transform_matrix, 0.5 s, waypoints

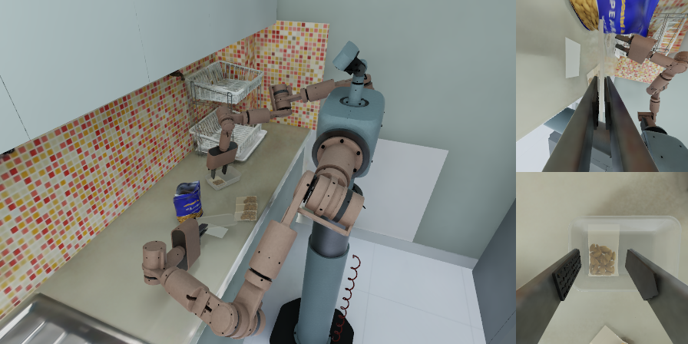R 593 -114 68, 30 -16 -94, -49 -87 -1, 57. L 431 295 129, 11 -94 -33, 15 -31 94, 5. Camera -70 995 951, 31 -76 -56, -93 -38 0
right matrix: 0.819 -0.489 0.301 0.593 -0.463 -0.872 -0.159 -0.114 0.340 -0.009 -0.940 0.068; gripper: 0.057
left matrix: 0.982 0.153 0.113 0.431 0.156 -0.308 -0.939 0.295 -0.108 0.939 -0.326 0.129; gripper: 0.005

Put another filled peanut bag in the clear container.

right matrix: 0.846 -0.414 0.334 0.592 -0.393 -0.910 -0.132 -0.101 0.359 -0.019 -0.933 0.073; gripper: 0.056
left matrix: 0.982 0.155 0.110 0.431 0.153 -0.307 -0.939 0.295 -0.112 0.939 -0.325 0.129; gripper: 0.000
